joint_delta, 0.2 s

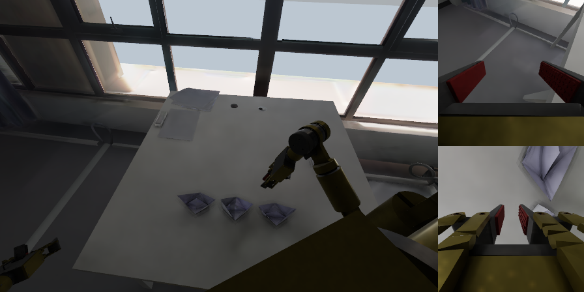R joints -86 89 -100 122 8 -109 -32, 428 -409 125, 26 15 -95, -70 71 -8, 25. L joints -78 -89 105 -106 18 49 -21, 554 433 67, 73 2 -68, 1 -100 -1, 83. Torso joints 295. Base. Head -24 46. Camera 56 -27 845, 64 -29 -71, -41 -91 0

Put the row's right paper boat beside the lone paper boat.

R521493619473530493450502 E500500
